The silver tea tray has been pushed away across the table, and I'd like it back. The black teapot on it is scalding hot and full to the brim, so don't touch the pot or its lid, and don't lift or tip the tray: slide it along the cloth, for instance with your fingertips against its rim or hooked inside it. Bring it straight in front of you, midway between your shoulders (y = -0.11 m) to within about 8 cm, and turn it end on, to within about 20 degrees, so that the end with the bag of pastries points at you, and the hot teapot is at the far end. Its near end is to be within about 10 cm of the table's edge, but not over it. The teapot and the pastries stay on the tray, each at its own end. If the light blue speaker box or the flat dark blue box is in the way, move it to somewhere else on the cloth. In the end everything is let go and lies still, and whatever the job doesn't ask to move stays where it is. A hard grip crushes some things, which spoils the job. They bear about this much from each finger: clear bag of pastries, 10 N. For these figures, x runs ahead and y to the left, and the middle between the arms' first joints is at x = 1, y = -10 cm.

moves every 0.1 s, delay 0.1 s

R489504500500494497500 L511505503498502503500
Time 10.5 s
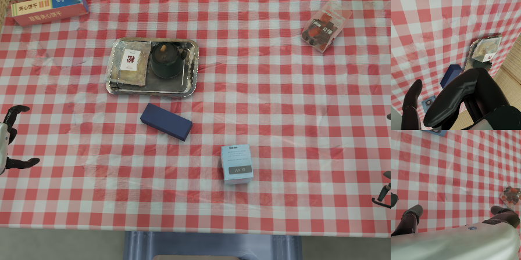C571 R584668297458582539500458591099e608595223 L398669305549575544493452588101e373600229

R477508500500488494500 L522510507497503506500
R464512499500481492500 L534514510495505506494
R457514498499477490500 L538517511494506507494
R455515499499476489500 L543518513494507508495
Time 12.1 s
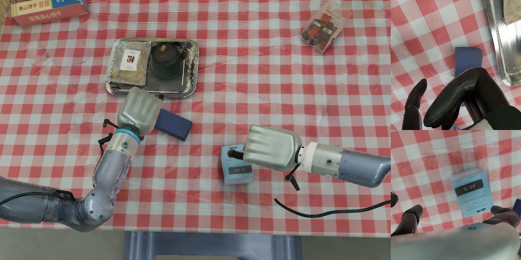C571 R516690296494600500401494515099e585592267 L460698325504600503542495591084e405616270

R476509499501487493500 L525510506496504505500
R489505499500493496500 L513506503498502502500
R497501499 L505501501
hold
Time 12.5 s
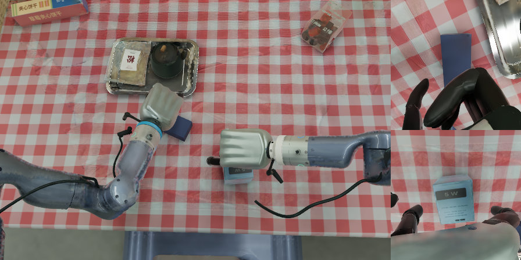C571 R510692296500600500400500504099e577591273 L466700326500600500545500589082e413617274

hold
hold
R501510500 L500511500
R502520500 L500521500
R502522498 L500522499
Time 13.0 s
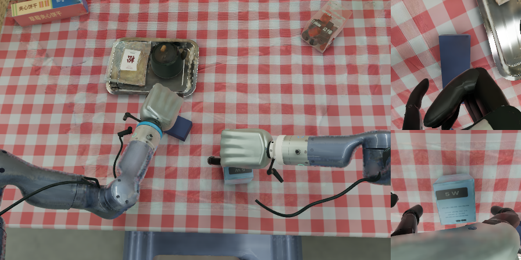C571 R511696296500600501400500503099e576594273 L466704327500600501545499589081e413619273

R500518498 L501518499
R500514499 L500514499
R500512498 L500512499
R500507499499500500460 L500507499499500500460
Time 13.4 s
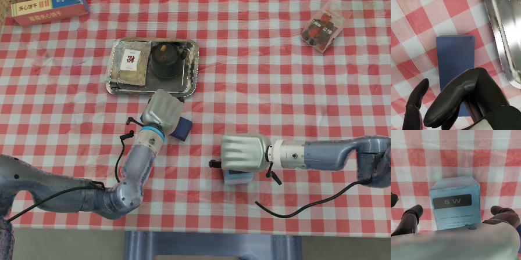C571 R511702296500600501400500503099e575600273 L466710327500600500545499589081e415623272

R500503499499500500460 L501504499499500500460
R500501500500500500460 L500502500500500500460
R499501499500500500460 L500501500500500500460
R499491499500500500460 L500491499500500500460
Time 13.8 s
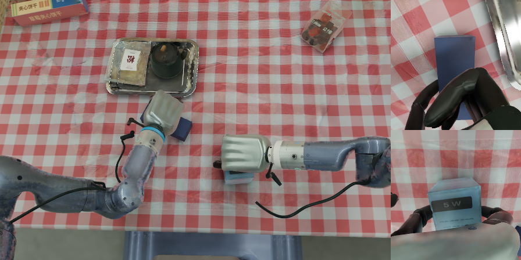C571 R511703296500600500400500503063e575600273 L466711327500600500545500589043e415622272

R500481500500500500460 L500481499500500500460
R500477503 L500477502
R499478504 L499478503
R498487502 L500487502
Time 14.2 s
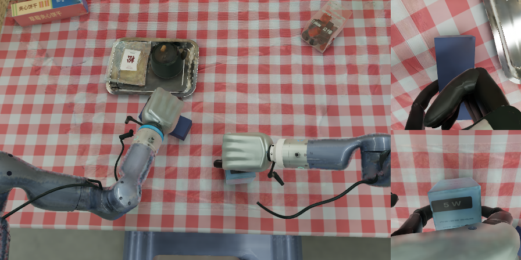C571 R511696295501600499400501503063e576595273 L466704326500600499545500589043e414619273

R498495503 L500494502
R499498502
R499498501 L499499501
R498498501 L499499502
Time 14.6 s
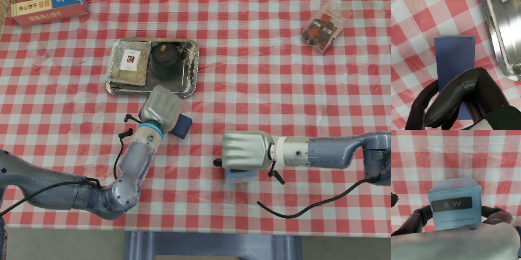C571 R511694296500600500400500503063e577593273 L466702326500600500545500589043e412618273

R499498501 L499499502
R499498502
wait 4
R511501502500503501490 L483500496
R521502505500505500490 L467501493
R532504507500507499490 L447503489
R536504506500508500490 L439502487
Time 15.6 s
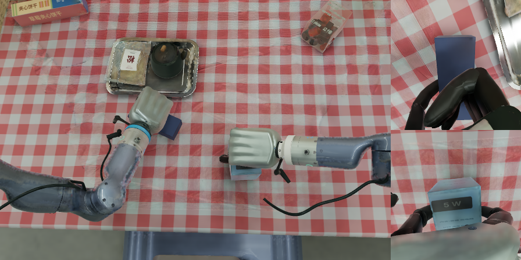C571 R518694298500600500400500509063e580594271 L455702324501600500546499589043e404615269

R541505506500509500490 L433503486
R541505506499509500490 L433503486
R538506506499509499490 L433503485
R534506505500508499490 L431503486
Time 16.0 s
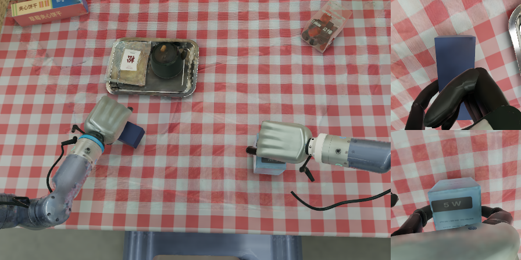C571 R535696302500600501403500523063e586596266 L425704318502600500545499589043e387608258

R526508503500506500490 L435504487
R521511502499504500490 L437506487
R512512500 L453511490
R509512499500502500490 L466515492
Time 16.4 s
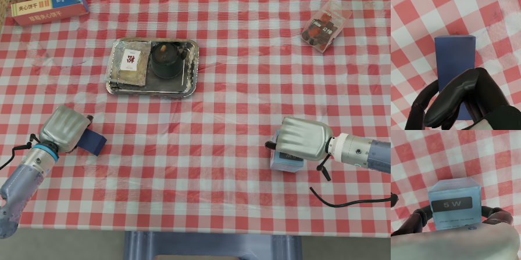C571 R543699304500600500404500528063e588599263 L404706315501600500545499589043e381605250

R504510497 L487515495
R502508498 L497513497
R500505499500500500539 L503508499500500500538
R500503498499500500539 L502504498500500500538
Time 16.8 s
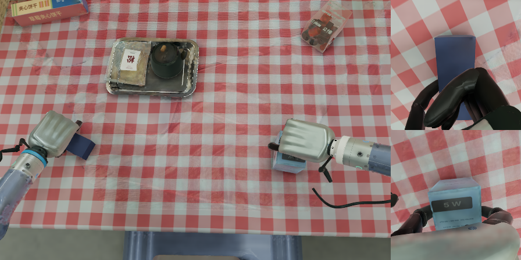C571 R544702303500600501404500530066e588602263 L401710314499600500545500589045e381607249

R500502498499500500528 L502502498500500499528
R501503499500500499506 L501502498499500499506
R501503498 L502503498
R501503498 L501502498
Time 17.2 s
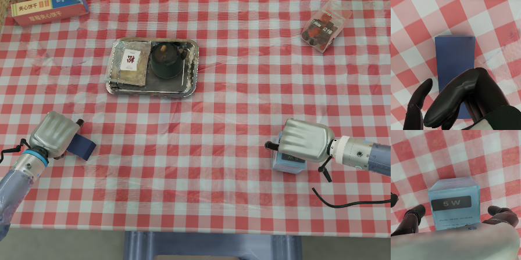C571 R543702303500600501404500530092e588602263 L401710314500600500545500589071e381608249

R501502498
R501502499
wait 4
R501485499 L501480500
R500470499 L501461501
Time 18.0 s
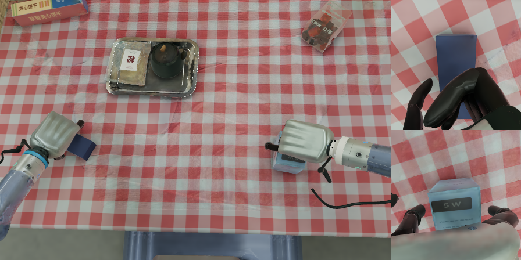C571 R543701302500600500404500530092e589598262 L402709313500600499546501589071e381606250

R490460504504506499496 L515463523500488494494
R478459505507513497500 L531476540499478489494
R470468503507518497492 L549492546499476484490
R473481504507520497493 L550503546499475484490
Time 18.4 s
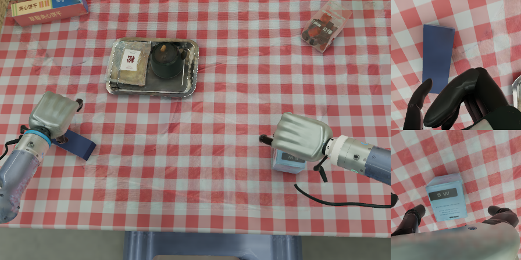C571 R535686304506599512409500542089e593587259 L411698326512599500521497598065e384601256

R483493498501514500500 L531505526499486491500
R487496497498511502500 L530504528499486491491
R487495501503510499500 L533508539498478489491
R488496500501507501500 L540504538500482489493
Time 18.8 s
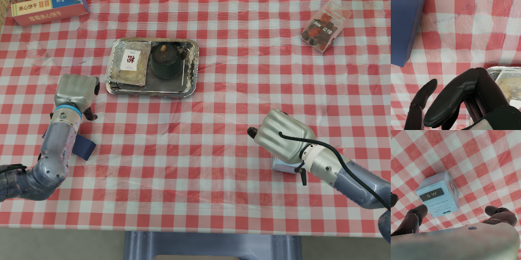C571 R529683304511598516417500556086e597590255 L424700341527596504493498600052e396607267

R496499500498504502500 L531505526499486491500
R500498503 L513503514499492496500
R499498502 L506501504
R499498502
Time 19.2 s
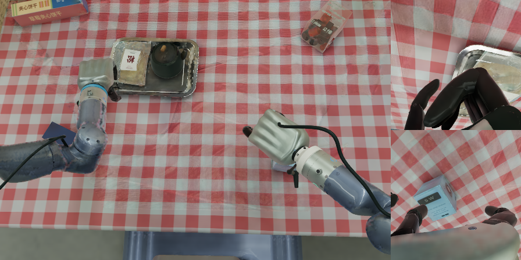C571 R528683303510599513419500559086e596591255 L432701348533594507481500598049e407611273

R499498502
R499498501
hold
hold
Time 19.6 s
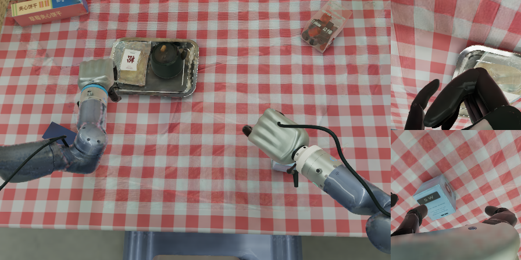C571 R528683304510599514419500559086e596591255 L432702347533594507481500598049e407613273

hold
L495511502
L491522504
L492525502
L497522500
L500517499
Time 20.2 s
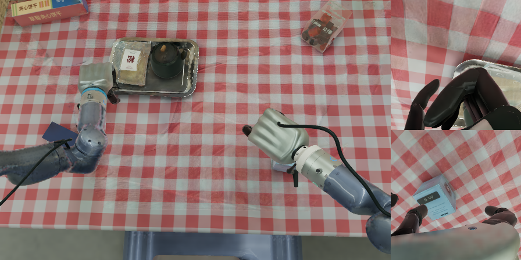C571 R528683304510599514419500559086e596591255 L430710349533594507481500598049e409617272

L500514499
L500507501500500500495
L500503503500500500495
L500500504500500500489
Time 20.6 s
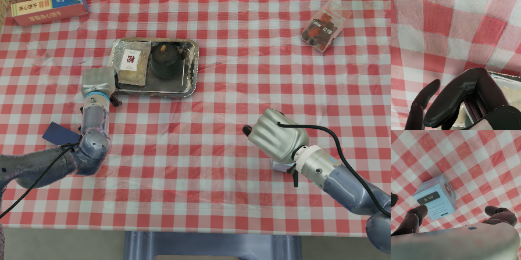C571 R528683304510599514419500559086e596591255 L429714349533594507481500598044e411620271

L501500504500500500489
L501500503500500500489
L501500501500501499489
L501499500500501499489
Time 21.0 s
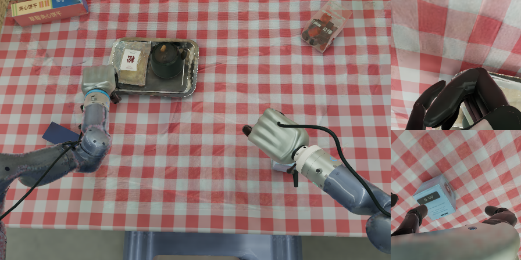C571 R528683304510599514419500559086e596591255 L430714350534594506481500598024e412621271

L499499501500500500489
L499499502501500500491
L499499501501500500492
L499499500500500500495
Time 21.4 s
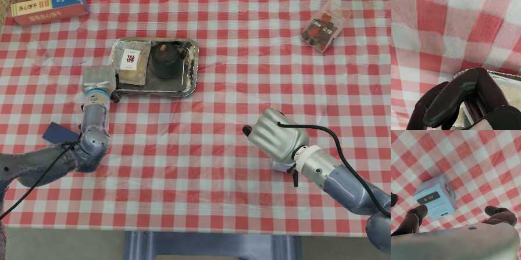C571 R528683304510599514419500559086e596591255 L430714350534594506482500598017e411620271

L499499500500499500495
L499500500500499500505
hold
hold
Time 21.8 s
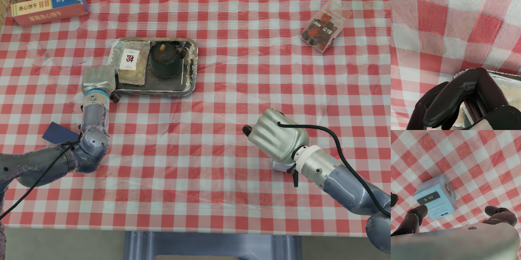C571 R528683304510599514419500559086e596591255 L430714350534594507481500598017e412621271

hold
L501500499500499500507
L503500497500497500500
L507500491500494500500
L510500486500492500500
L514501480500489500500
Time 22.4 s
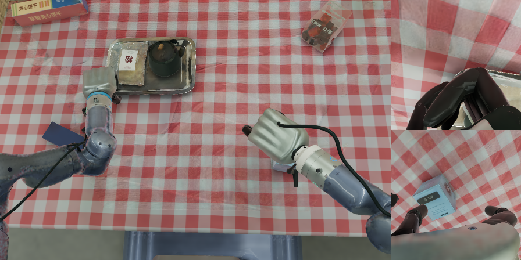C571 R528683304510599514419500559086e596591255 L431713347533594510473499596016e414622271

L517501476499487500500
L520502473499485499500
L521502472499484499500
L522503470499485499495
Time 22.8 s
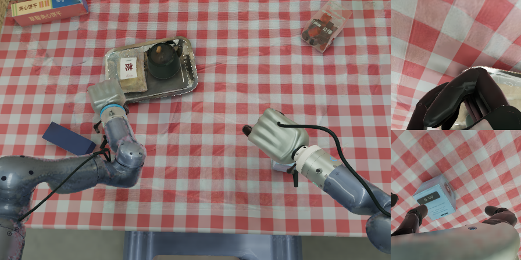C571 R528683304510599514419500559086e596591255 L437713337530594517452500588012e423626271

L522502471500485500495
L520501471500485500495
L500500500500500500500
L500500500500500500500
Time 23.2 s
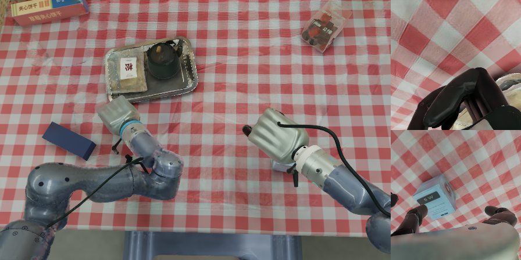C571 R528683304510599514419500559086e596591255 L443714329528594520441501580000e432630270

L498496498501496501500
L508502494
L502501499500500500507
hold
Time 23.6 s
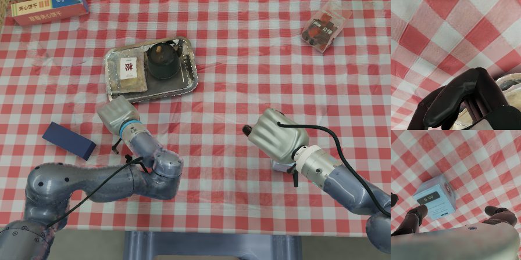C571 R528683304510599514419500559086e596591255 L442713329526594522437499578000e432630270

hold
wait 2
L498490505500502499540
L494480509500503500540
L484481517500506501525
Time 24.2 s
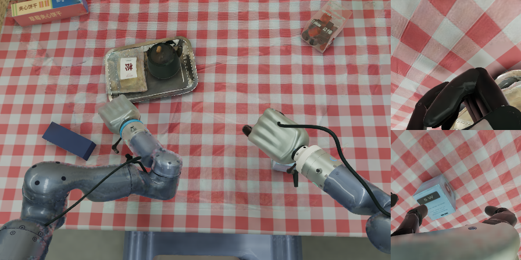C571 R528683304510599514419500559086e596591255 L442709330527594521440500580032e429629271

L482489521500508500510
L482498521500508500505
L484504519500508500500
L487511513500506500500
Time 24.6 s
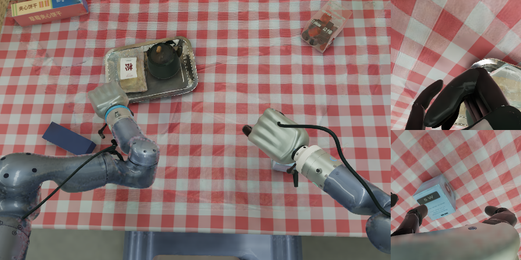C571 R528683304510599514419500559086e596591255 L437708338531594517450501586038e422625272

L489513509500504501500
L495513504
L499513500
L500509500500500500495
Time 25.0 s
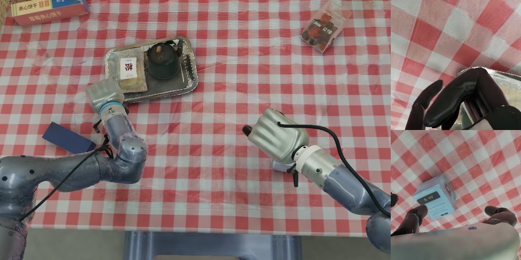C571 R528683304510599514419500559086e596591255 L434713341530594516453500588038e421626272

L499504502500500500495
L499503503500500500489e505497504
L499503503500500500495e506497504
L499502502499500501489
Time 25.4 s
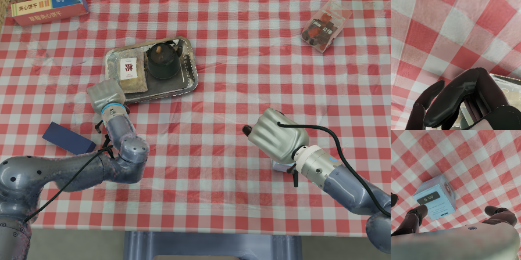C571 R528683304510599514419500559086e596591255 L434715342531594516453500588029e422626272

L498500501500499501495
L499500500500500500489
L500501499500500500495
L500501499500500500490
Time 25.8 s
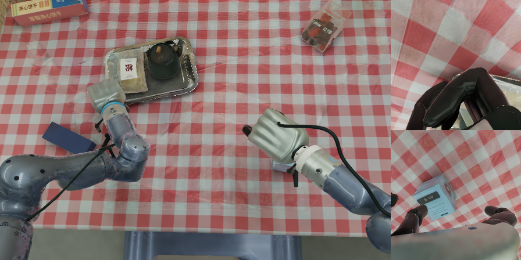C571 R528683304510599514419500559086e596591255 L434715342530594517452500588022e423626272

L499500499500500500495
L500500498500499500495
L501500497500498500495
L503500493500496500506
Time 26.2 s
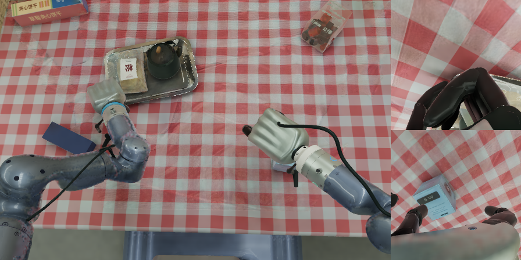C571 R528683304510599514419500559086e596591255 L434714341530594517451499587022e424626272

L506501490499494500500
L508501485499492499500
L510502482500491499500
L512502478499490500500
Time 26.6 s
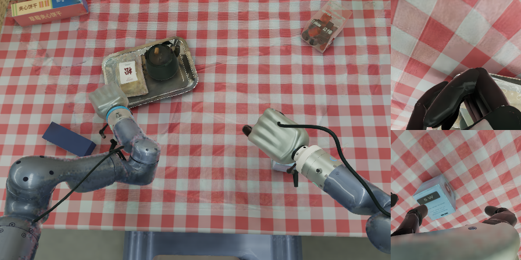C571 R528683304510599514419500559086e596591255 L436714337528594521443499582021e428628272

L514502476499490500500
L514502476499489499500
L514503476499489499500e525502499
L514503476499490500500e526500499
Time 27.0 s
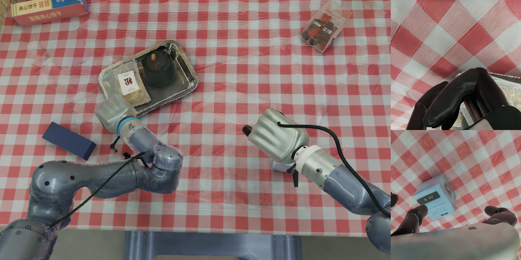C571 R528683304510599514419500559086e596591255 L442714327524594526429499571021e438630270

L514503476498491500500
L514502476499490500500
L513502476499490500500
L513503475499491500500
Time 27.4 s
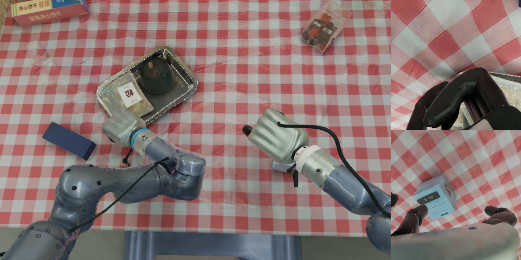C571 R528683304510599514419500559085e596591255 L446714320521594528421499562020e447630269

L513503476499491499506
L513502478499492500500
L512501480499493500500
L511501485499496500500
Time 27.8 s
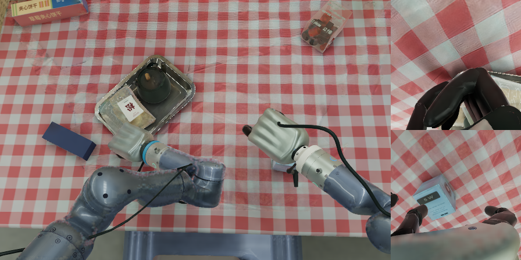C571 R528683304510599514419500559085e596591255 L450714311517594531414499551020e457627268

L509501488499497500500
L506501492
L505502494499499500500
L503502496
